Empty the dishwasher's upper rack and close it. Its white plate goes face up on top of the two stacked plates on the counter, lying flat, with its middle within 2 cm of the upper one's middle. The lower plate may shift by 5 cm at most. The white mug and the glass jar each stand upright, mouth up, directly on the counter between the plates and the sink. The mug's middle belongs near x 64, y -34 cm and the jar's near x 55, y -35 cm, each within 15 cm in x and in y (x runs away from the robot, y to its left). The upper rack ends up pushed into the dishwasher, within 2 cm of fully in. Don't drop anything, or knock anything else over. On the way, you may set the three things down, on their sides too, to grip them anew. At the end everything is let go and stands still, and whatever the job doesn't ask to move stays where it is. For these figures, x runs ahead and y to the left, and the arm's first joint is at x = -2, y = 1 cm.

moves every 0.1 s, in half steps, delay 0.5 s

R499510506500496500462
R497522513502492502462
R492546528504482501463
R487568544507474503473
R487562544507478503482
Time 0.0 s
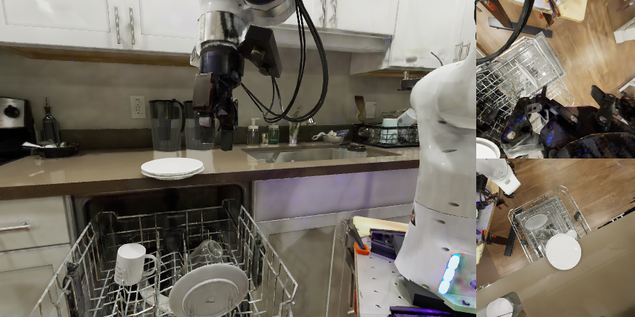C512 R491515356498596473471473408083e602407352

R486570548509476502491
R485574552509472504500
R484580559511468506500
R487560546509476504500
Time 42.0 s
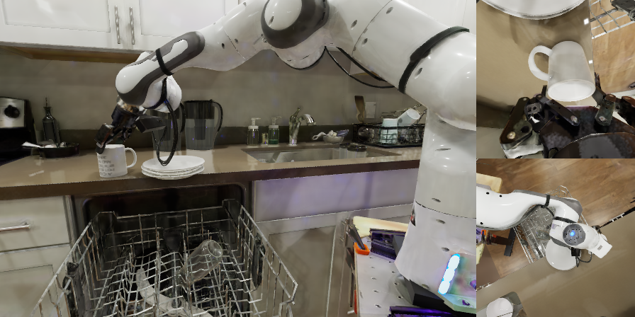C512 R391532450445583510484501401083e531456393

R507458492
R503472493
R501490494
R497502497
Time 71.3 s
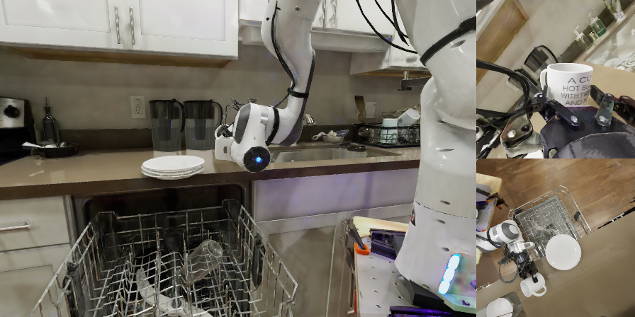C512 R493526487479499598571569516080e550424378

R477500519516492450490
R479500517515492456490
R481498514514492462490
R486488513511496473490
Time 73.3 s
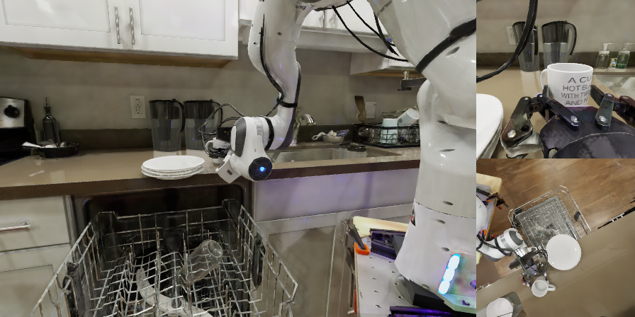C512 R485535493466501594594501534080e541433380

R505498497
R507500496
R507502496
R505502497
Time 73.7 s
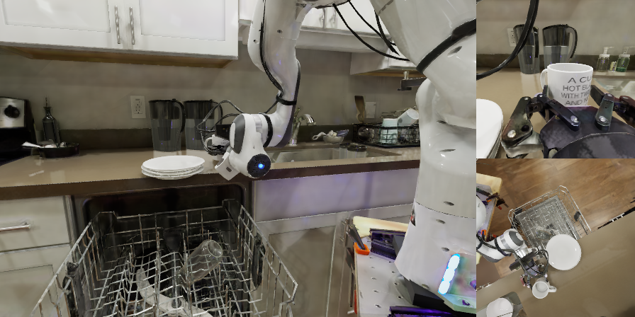C512 R484533494466500594594500534080e541432380

hold
hold
hold
hold
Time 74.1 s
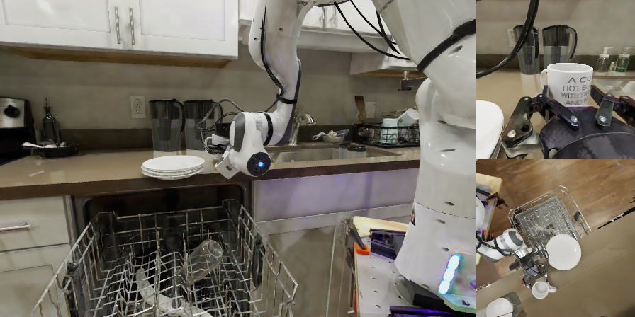C512 R484532494466500594594500534080e542432379

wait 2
R500508500
R500516498500500500490
R500518498
R498522498
R498526500
R497530503
R497530503
R497528505
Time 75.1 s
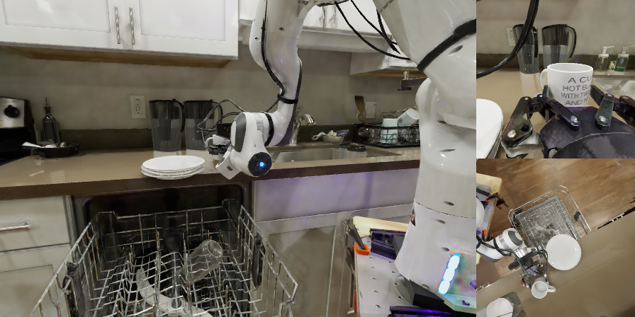C512 R485533494466501594594500534080e542431379

R495526505
R495520507
R495516507
R494514509
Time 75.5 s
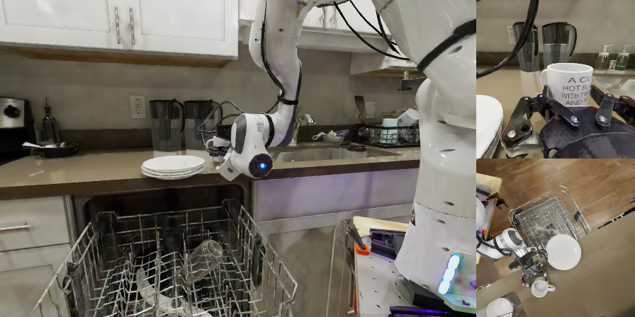C512 R485535493466502594594499534080e542432379

R494512509
R494512509
R494512509
R494512509501500504514
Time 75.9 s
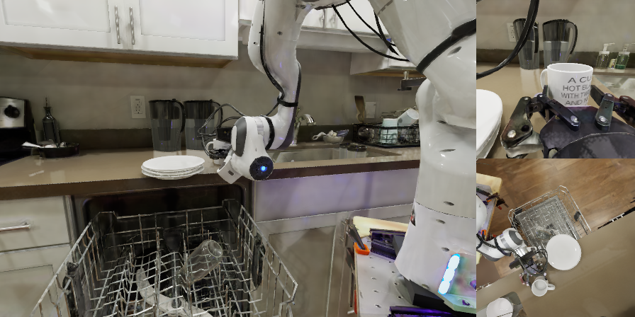C512 R485537492466502594594498534080e541433380

R495510507
R497506507
R501506504
R504508501
R506510499
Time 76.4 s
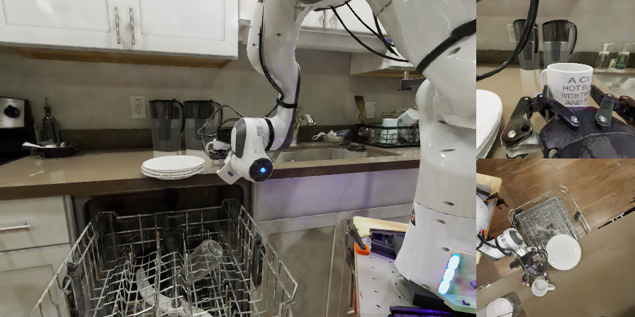C512 R485537493466501594594499534080e540434380

R505510497
R503508497
R502506498
R502504498
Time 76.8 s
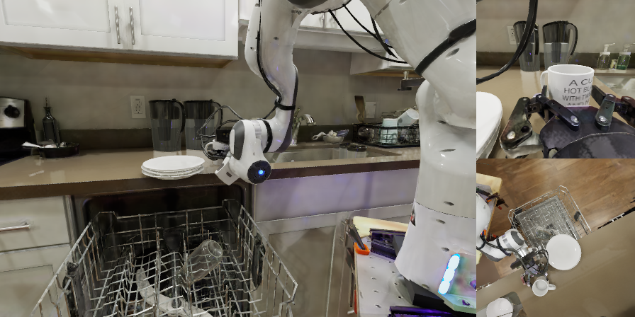C512 R484537494466499594594500534083e539435380

R502504498
hold
hold
hold
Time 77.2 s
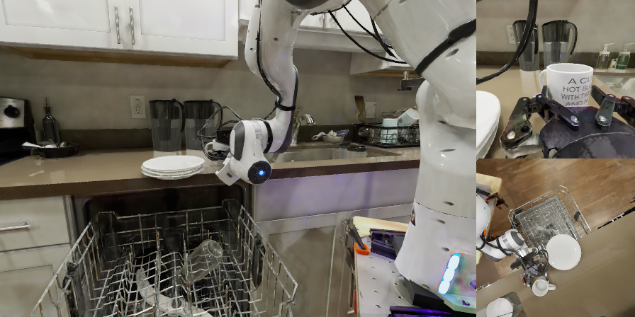C512 R485538494466500594594500534083e539435380

hold
hold
hold
R501498496
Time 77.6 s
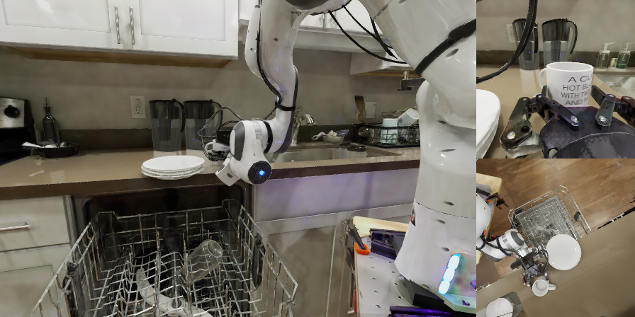C512 R485538494466501594594500534083e539435380

R504498491
R508496478
R511496467
R519488445
R525480427
R530472410501504504500
R533470397499510506500
R529470414501508506500
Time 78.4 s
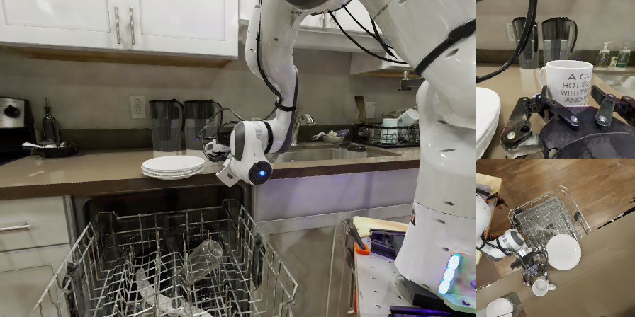C512 R485539493466502594594499534083e539435380

R528472412500516508500
R532478411496522511500
R526480429498520509500
R522484422496524511500
